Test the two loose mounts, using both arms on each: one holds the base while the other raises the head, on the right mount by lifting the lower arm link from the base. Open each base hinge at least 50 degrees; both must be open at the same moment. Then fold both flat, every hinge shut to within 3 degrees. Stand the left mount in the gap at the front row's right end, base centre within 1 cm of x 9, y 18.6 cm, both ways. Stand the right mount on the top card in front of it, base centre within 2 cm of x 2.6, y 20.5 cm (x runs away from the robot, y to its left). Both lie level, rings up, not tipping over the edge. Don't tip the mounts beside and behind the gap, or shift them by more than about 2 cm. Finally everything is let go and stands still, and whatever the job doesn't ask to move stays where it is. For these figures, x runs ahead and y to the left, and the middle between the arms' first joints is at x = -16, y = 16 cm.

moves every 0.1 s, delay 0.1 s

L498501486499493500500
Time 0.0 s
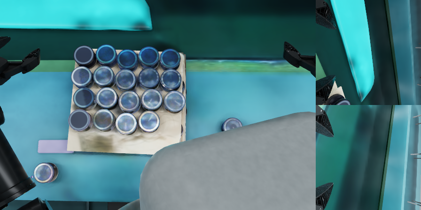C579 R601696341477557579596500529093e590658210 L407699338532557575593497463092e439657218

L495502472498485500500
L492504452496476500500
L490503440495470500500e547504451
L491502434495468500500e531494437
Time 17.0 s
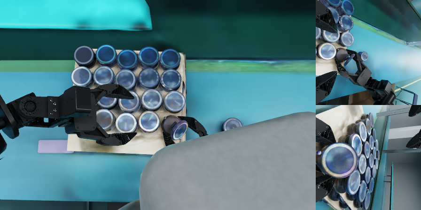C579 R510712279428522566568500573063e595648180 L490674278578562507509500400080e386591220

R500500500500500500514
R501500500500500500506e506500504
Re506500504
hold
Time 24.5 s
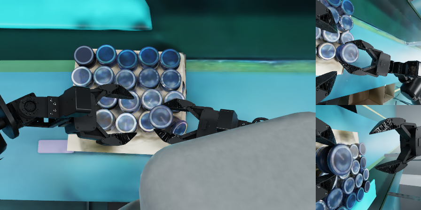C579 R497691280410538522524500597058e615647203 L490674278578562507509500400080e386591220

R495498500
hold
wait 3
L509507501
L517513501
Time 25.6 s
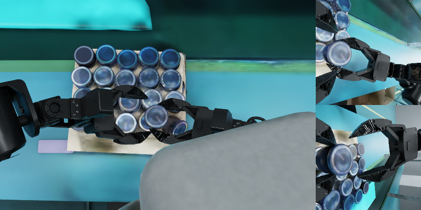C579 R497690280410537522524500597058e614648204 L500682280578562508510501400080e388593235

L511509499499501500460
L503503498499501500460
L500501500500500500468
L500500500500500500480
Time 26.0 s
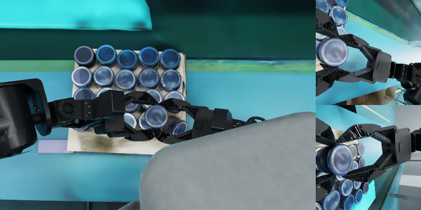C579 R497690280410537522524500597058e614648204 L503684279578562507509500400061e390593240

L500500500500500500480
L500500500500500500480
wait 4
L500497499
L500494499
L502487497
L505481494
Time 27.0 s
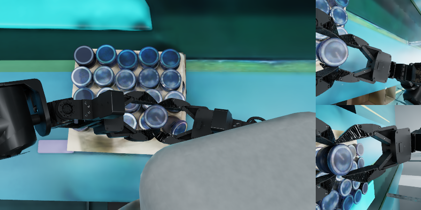C579 R496690280409537522523500597058e614648204 L502683279578563508509500400061e389593239

R502502501 L508479490
R502502501 L510480487
L509486487
L507490489
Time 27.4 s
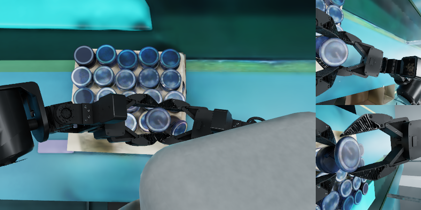C579 R496690280410537522523500597058e614648204 L505676275578562508509501400061e388592235

L504495494
L502497497
L501499499
L501499499
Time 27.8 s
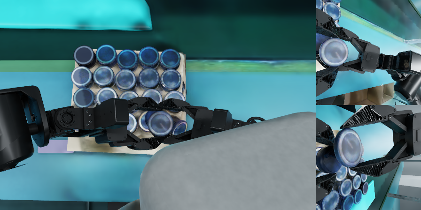C579 R497690280410537522524500597058e614648204 L506675274578562507509501400061e388592235

L501499499
L501499499
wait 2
L500502502
L498505505
L495511510
R498500498 L491517514
R497498497 L490522514
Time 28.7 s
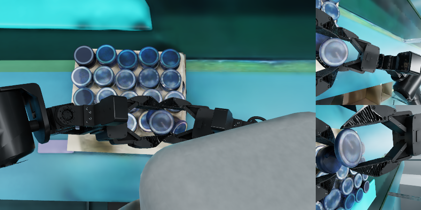C579 R498691281410538523525500597058e614648204 L505678277579561507508500400061e389593237

R497497498 L491524511
R497496498 L494521506
R497496499 L496518502
R498497500 L498511500
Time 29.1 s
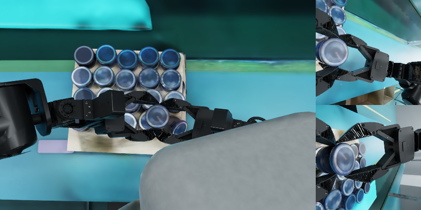C579 R497691280410538522524500597058e614648204 L503685279579561507509500400061e390594240

R499498500 L499505500
R498497500 L498504500
R498497500 L498504500
R498497500 L498504500
R498497500 L498504500
R498497500 L498504500
R498497500 L498504500
R499497500500499501522 L498504500
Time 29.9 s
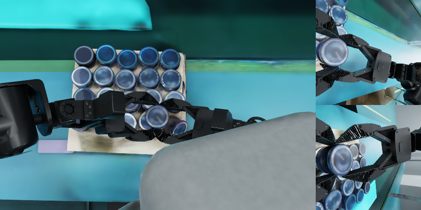C579 R497691280410538522524500597058e614648204 L503685279579561507509500400061e390594241

R499497500500499501522 L498504500
R499497500500500501518 L498504500
R501500500500500500507 L498504501
R516496497 L498502501
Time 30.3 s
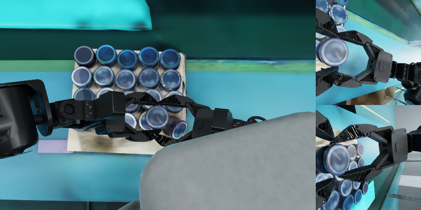C579 R497690280410537522523500597078e616646204 L503685279579561507509500400061e390594241

R530490494
R550493502 L500501494500494500490
R564499509 L501500488500488499490
R568509519500501497500 L504500475499482498490
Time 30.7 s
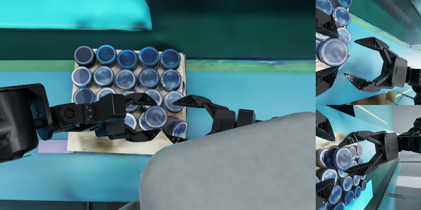C579 R513684280409535521522500597078e624640202 L502687278577562515518501402061e390595238

R565515524500501497500 L504501470499476499490
R549515520499501497500 L505502465497476499490
R535512515499502497500e503496500 L506502465497477498490
R517507507e499500498 L508514473498483498490
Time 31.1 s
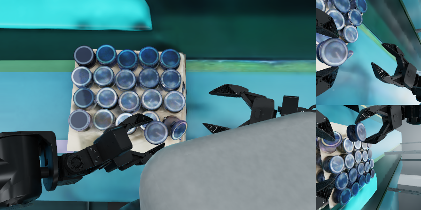C579 R533687287409536522523499597078e631634202 L503689267566561544555501416061e390601236

R508506503 L511526477498489498490
R503504499 L509536488499495499490
R503504499 L510540493
R503504500 L505530501
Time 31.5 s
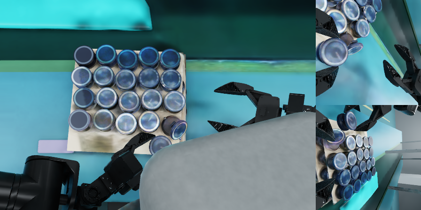C579 R533688288410537522524500597078e630634202 L506701262563561547561499420061e395609242

R503504500 L503519502
R502503500 L502511502
L502506503
L502503503
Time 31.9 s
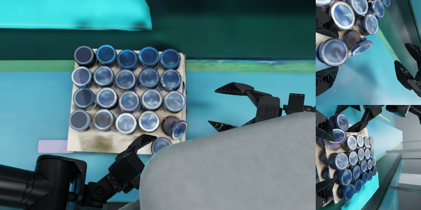C579 R534688288410537522524500597078e630634202 L507707262564561547560498420061e399615246

L500505503
L499505502
L498504501
L497504501
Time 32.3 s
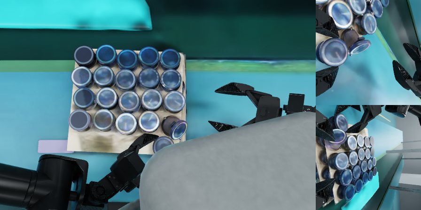C579 R534688288410537522524500597078e630634202 L507707263564560548560498420061e399615246

L497504501
L497504501
L497504501
L497504501
L497504501
L497503501500500502514
L497502501500500502510
L498499501500500501507
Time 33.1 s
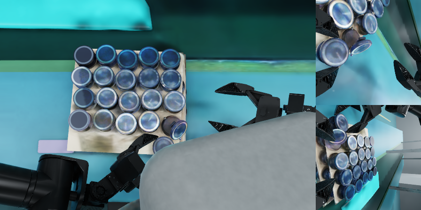C579 R534689288410537522524500597078e630634202 L507708262563561547560499420068e399615246

L500495502
L497484499
L494474496
L496473499500504499460
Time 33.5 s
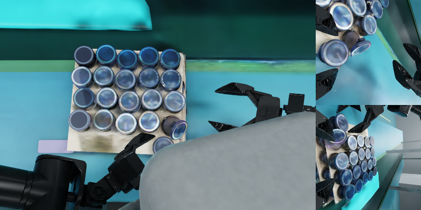C579 R534689288410537522524500597078e630634202 L505701261564562546559499419065e396610243

L499477502500507498460
L502481510502513498460
L505485511502518498464
L505485517503519498475
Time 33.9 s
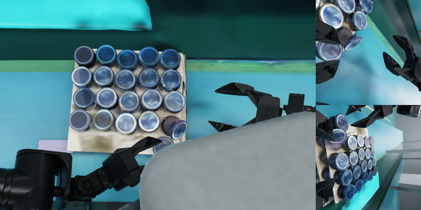C579 R534689288410537522524500597078e630634202 L507695261573560533542497410020e392603240

L505486517503520498487
L505486519504520498500
L506487518504520498500
L510492517503520498500
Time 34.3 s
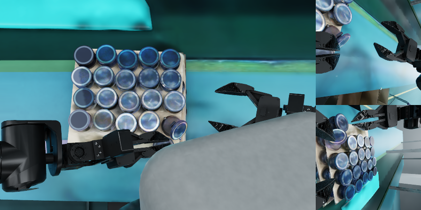C579 R534689288410537522524500597078e630634202 L509691265582557509513498401004e393599244

L513497516502520498500
L515501515502521498500
L516503515502521498500
L515503515501519498500
